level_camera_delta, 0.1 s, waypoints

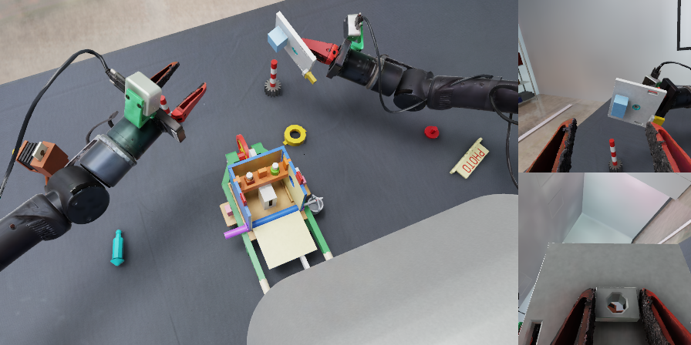R 88 556 513, -93 -15 34, 2 89 45, 28. L -112 461 363, 62 -9 78, 78 18 -60, 48. Camera 783, 0 91 41, 100 0 0

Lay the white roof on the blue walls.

R468465467475484527472 L506473516512500500501
